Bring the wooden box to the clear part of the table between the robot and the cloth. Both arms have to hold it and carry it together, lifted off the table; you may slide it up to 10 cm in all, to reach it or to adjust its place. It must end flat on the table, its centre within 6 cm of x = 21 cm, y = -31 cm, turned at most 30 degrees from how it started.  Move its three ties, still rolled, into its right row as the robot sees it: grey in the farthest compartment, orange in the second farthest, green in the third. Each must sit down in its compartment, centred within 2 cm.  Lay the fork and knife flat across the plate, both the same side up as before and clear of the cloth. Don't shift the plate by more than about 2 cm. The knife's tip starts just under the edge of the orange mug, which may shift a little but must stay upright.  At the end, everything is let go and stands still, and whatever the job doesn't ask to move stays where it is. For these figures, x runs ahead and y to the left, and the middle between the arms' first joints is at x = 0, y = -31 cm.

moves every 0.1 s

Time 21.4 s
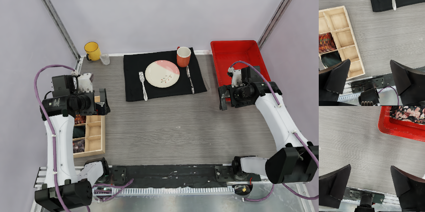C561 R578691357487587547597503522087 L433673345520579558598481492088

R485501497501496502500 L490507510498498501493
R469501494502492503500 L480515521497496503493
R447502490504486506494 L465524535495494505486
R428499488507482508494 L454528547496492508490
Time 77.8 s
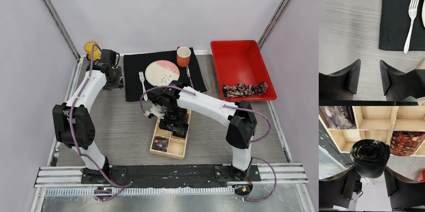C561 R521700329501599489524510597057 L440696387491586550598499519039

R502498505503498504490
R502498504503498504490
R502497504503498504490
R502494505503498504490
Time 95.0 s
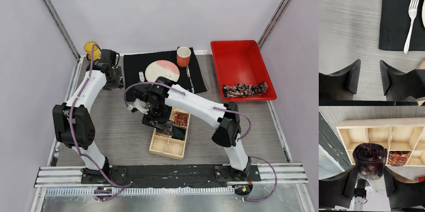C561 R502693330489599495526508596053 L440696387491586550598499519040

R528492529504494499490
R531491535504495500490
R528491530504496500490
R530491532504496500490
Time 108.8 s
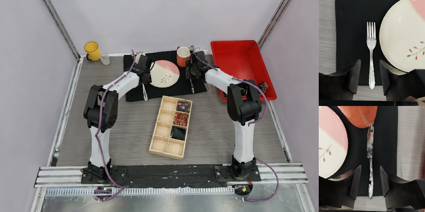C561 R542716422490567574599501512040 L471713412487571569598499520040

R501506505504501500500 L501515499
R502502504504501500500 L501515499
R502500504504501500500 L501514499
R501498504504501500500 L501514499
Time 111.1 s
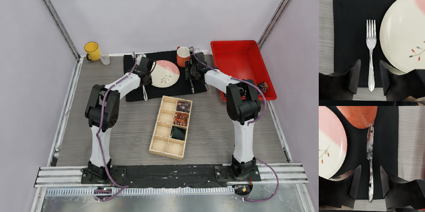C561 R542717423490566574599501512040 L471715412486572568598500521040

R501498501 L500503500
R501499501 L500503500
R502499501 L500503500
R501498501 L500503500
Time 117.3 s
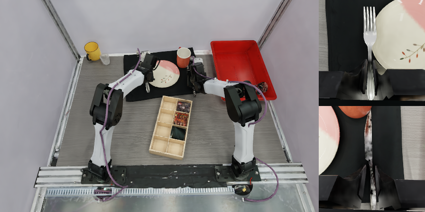C561 R543726417493562578600501508018 L477713417489571569599499517009

R500495471496500499490 L534491533500516500492
R501495472496500499490 L536494533499517501492
R501495479497500499490 L527491524500513501492
R502486480 L526492522501513500492
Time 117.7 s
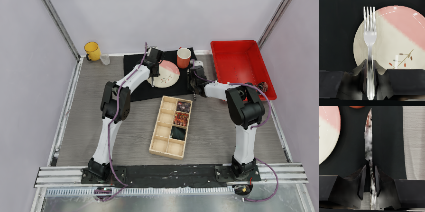C561 R542726412493563578600501508018 L486717427496573568600500505009

R502479481 L523495518501512500492
R502478482 L522492519503511499492
R501470486 L516497512503508499492
R501463492 L510499503502506499492
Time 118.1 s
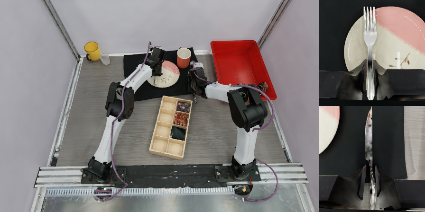C561 R543725407494567574600500509018 L489720431500574568600501499009

R501458496 L508496502503504499492
R500455499504501502490 L507497503504504499492
R498456503506501502490 L508492505505504498492
R497455507507501503490 L509489507506504498492
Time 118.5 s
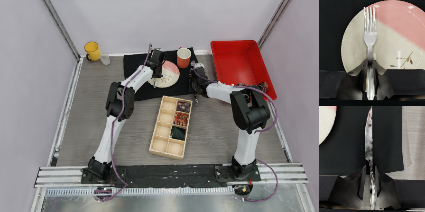C561 R544724403495570571600498509018 L490723430501574567600501498009

R495453509509501503490 L507491505504503498492
R495450511509501503490 L506493503503503498492
R495448511510501504490 L505494502503503499492
R495446513510501504490 L505496502503503499492
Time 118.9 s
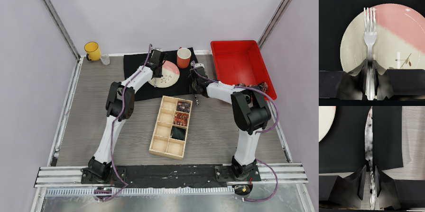C561 R544723401495572569600498509018 L490723431502572569600500497009

R495445514511501504490 L504498501502503499492
R494447515512501504490 L503498499
R494449516512501504490 L502498498
R494451516512501504490 L502498498
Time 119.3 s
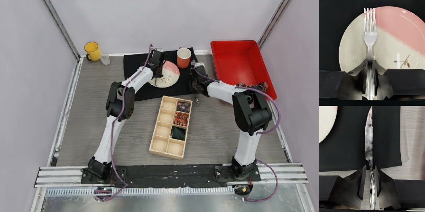C561 R545722401496572569600498509018 L491723432502571570600499497009

R494452516512501504490 L501498497
R494452517512501504490 L501498497
R494452517512501504490 L501498497
R494451517513501504490 L501498497
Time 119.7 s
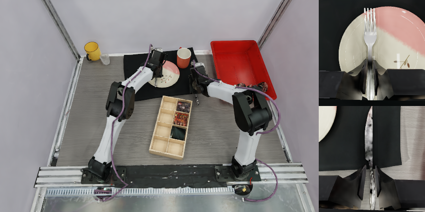C561 R545722401496573568600497509018 L491723432503571570600499497009

R494452517513501504490 L501498497
R494452517513501504490 L501498497
R494452517513501504490 L501498497
R494452517513501504490 L501498497
R495452517513501504490 L501498497
R495454517512501504490 L501498497
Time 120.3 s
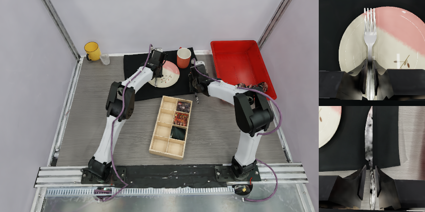C561 R544717402495570571600498509018 L491723432503571570600499497009

R496464514510501504490 L501498497
R498479509506500502490 L501498497
R499487506504500502490 L501498497
R499488506504500501490 L501498497
R499488506504500501490 L501498497
R499488506504500501490 L502498497
R499488506504500501490 L501498497
R499488506504500501490 L501498497
R499488505504500501490 L501498497
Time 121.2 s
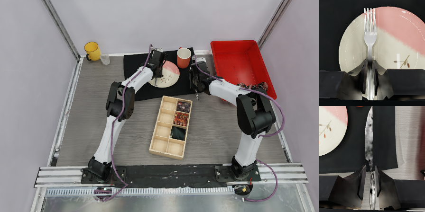C561 R543713404494567574600499508018 L491723432503571570600499497009

R499488505503500501490 L501498497
R499489505503500501490 L501498497
R499491504 L501498497
R499493503 L501498497
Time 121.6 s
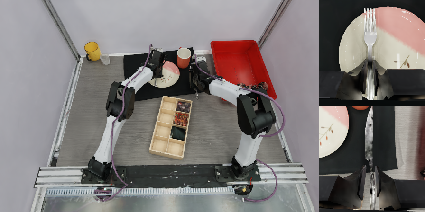C561 R543711405494566575600500508018 L491723432503571570600499497009

R500494502 L501498497
R500493502 L501498497
R500494502 L501498497499502500526
R500494502 L501498497499502500526
R500494502 L501497497499502500523
R500494502 L503494499
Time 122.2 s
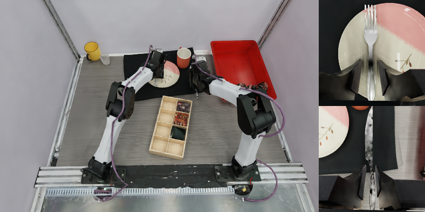C561 R543711405494566575600500508018 L491724431502572570600500497034

R500494502 L503493500
R500494502 L503493500
R500495502 L503493500
R500497502 L503480496
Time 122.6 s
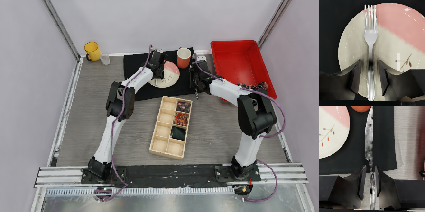C561 R543710405493565576600500508018 L491724431502572570600500497034

R500498502 L503466493
R486499500 L499453487
R473499499 L496441481
R470500498 L497438483502502499500
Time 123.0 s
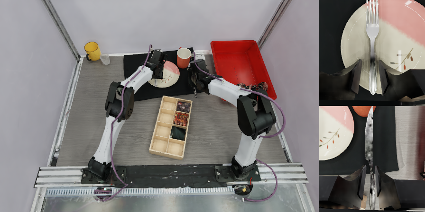C561 R539706406492562578600501509018 L489722427501575566600502497034

R463508497 L489439480505502497500
R465519496495502499490 L481447477506502497500
R464526496493503497490 L472458471505502498500
R473531494492503497490 L480459485507502497500
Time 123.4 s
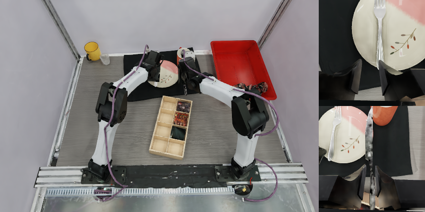C561 R525702406489559580599503511018 L484716416501578563600503495034

R476531501492503496490 L477456492510501495500
R480530510492503496490 L474457493510501495500
R477528520493504496490 L467461484509501496500
R481530514493503496490 L473459489509501496500
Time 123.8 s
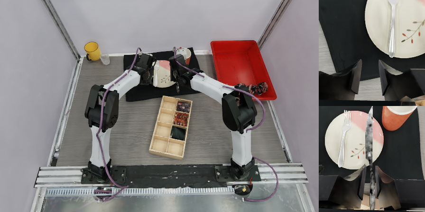C561 R516702412490559580599504510018 L475713408501578562600503496034

R485533517492502495490 L474457491511501496500
R491535522492501495490 L475458490511502496500
R492533534492502495490 L470464483509502497500
R498535524492502495490 L477466490509502497500
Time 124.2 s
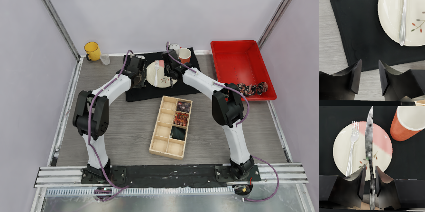C561 R508702421489558581599505510018 L467708401501577564600502496034

R502541520491501494490 L480466494509502497500
R506547515490501494490 L484468496509502497500
R505545519491500495490 L484473493508502497500
R506550511491500495490 L488474497508502498500
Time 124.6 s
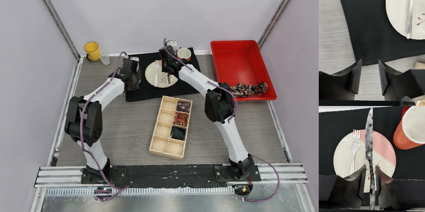C561 R506705429491558581600504508018 L461706396502577564600501496034

R508552500491499494490 L493474504508502498500
R507551493491499495490 L498475509508502498500
R507548493492499495490 L499478509508502498500
R505546492492498495490 L499478509508501498500
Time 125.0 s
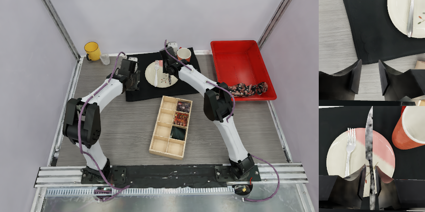C561 R508710430493560580600503507018 L461705396502576565600501496034

R505544494493498496490 L499478509508501498500
R504545494493498496490 L498478508507501498500
R504547494493498496490 L498479508507501498500
R505547494493498496490 L499479508507501498500
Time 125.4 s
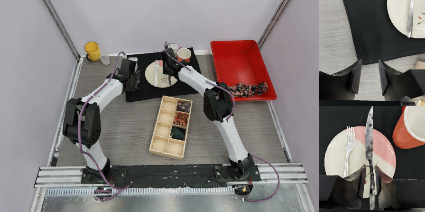C561 R508712430493559580600503507018 L461705396502576565600501495034

R505545494493498496490 L498479508507501498500
R505543494493498496490 L498478508507501498500
R505541494493498496490 L498478508507501498500
R505540494493498496490 L498479508507501498500
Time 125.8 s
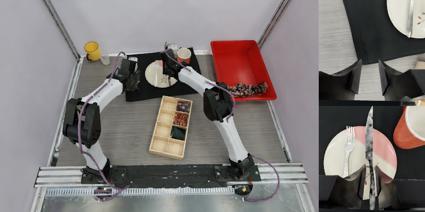C561 R508712430492559580600504507018 L461705396502576565600501495034

R505540493492498495490 L498479508507501498500
R505540493492498495490 L498479508507501498500
R505540493492498495490 L498478508507501498500
R505540493492498495490 L498478508507501498500
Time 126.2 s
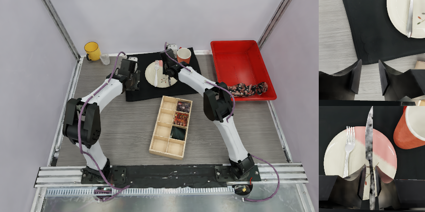C561 R508712430492559581600504507018 L461705396502576565600501495034

R505540493492498495490 L498479508507500498500
R505540493492498495490 L500480507507500498500
R505538493492498496490 L500480507507500498500
R505528493494499497490 L500481507507500498500
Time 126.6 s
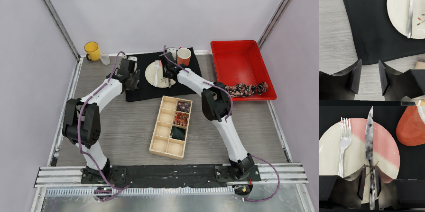C561 R508719429493562578600501507018 L460704396503575566600501495034

R504514495496499498490 L500481506506501498500
R503505497 L500482506506501498500
R504505497 L500482505506501498500
R504505497 L499482505506500498500
R504505497 L499482505506500498500
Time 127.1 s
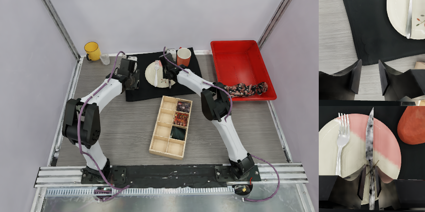C561 R508721429493563577600501508018 L460704397503575566600501495034

R504505497 L499483505506500498500
R504505497 L499483505505500498500
R503505497 L499484505505500498500
R502505496 L499484505505500498500
R502504496 L499484505505500498500
R502504496 L499484505505500498500
R502505497 L499484505505500498500
R502504496 L499485505505500499500
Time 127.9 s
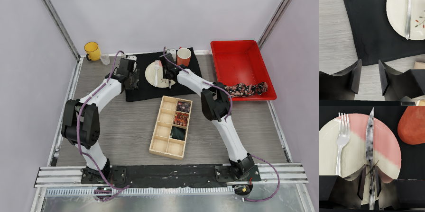C561 R508721429493563577600501508018 L460703397503574567600500495034

R502504496 L500488504504500499500
R502504496 L501493503
R502505496 L501497502
R502504496 L501498502
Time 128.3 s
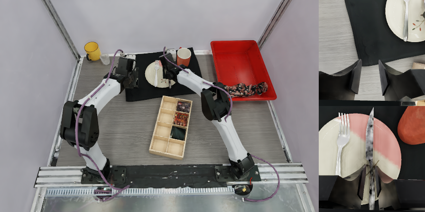C561 R508721429493563577600501508018 L460700397504572569600499495034

R502504496 L501498502
R502504496498500499519 L501498502
R502504496498500500519 L501498502
R502504496498500500517 L501498502
L501498502
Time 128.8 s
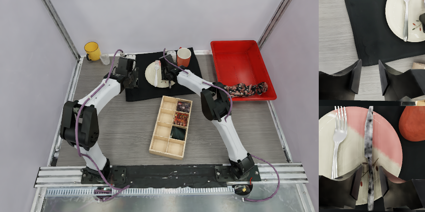C561 R509724427493565576600500509035 L460700397504572569600499495034

R499495501 L501498502
R499494502 L501499502
R499494502 L501498502
R499479498 L501499502
R499463493 L501499502
R503447483 L501499502
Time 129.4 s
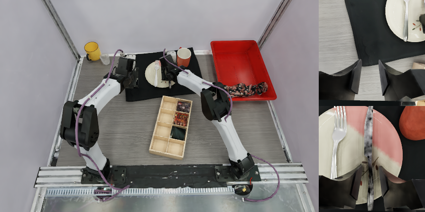C561 R509724426494567574600499509035 L460700397504572569600499495034

R508432474 L501499502
R516427457504501502500 L501499502
R522429444506501503500 L501499502
R520442443506501504500
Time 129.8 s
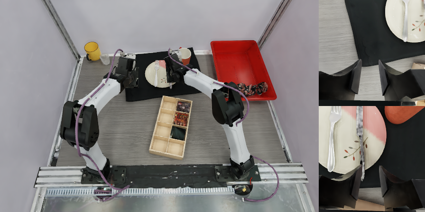C561 R516713414495570571599496510035 L460699398504572569600499495034

R513451455508502505500
R502463480509503506500
R498476494507503504500
R496482502506504504500
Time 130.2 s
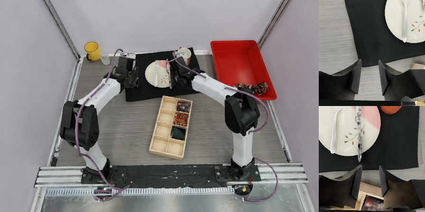C561 R521705402493568573599498511035 L460699398504571570600499495034

R496484503506504503500
R496484503506504503500
R496485503506503503500
R496485503505503503500
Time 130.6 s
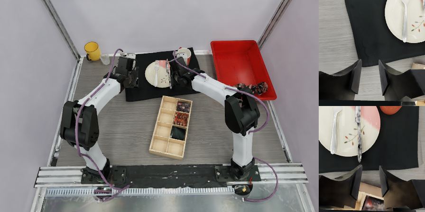C561 R521705403493568573599498511035 L460699398504571570600499495034

R496484503505503503500
R496483503505503503500
R496483503505503503500
R496483503505503503500
R496483503505503503500
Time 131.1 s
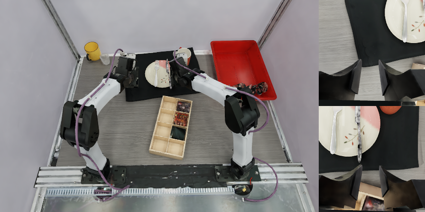C561 R521705403494568573599498510035 L460699398504571570600499495034

R496484503505503503500
R496484503505502502500
R497485503504501502500
R498486503504501502500
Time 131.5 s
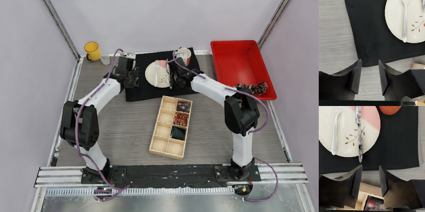C561 R520704402494567574600498509035 L460699398504571570600499495034

R499486503503501502500
R499486503503501502500
R499487503503500502500
R499487503503500502500
R499487503503500502500
R499487503503500502500
R498488503503500502500
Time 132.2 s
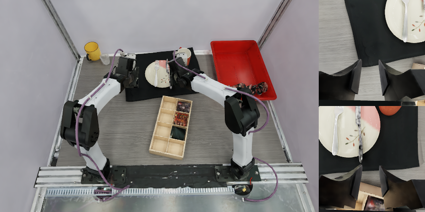C561 R520704403494567574600499508035 L460699398504572570600499495034

R499488503503500502500
R499489503503500501500
R499491503
R499492502
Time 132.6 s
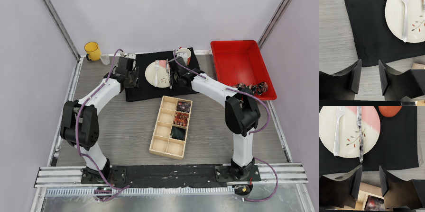C561 R520703403494566575600499508035 L460699398504572570600499495034

R499493502
R499493502
R499493502
R499493502
R499493502
R499493502
R499493502
R499494502
R498495502
R498496502
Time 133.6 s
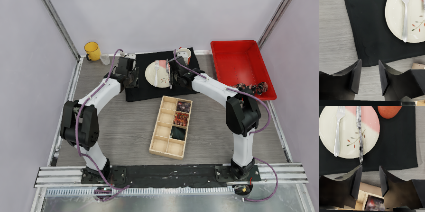C561 R520702403494565576600500508035 L460699398504572570600499495034

R498497501
R499498501
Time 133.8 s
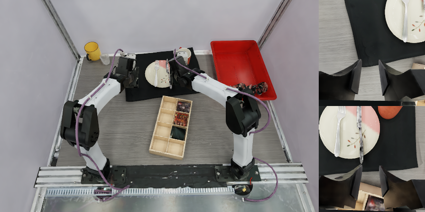C561 R520701403494565576600500508035 L460699398504572570600499495034

done
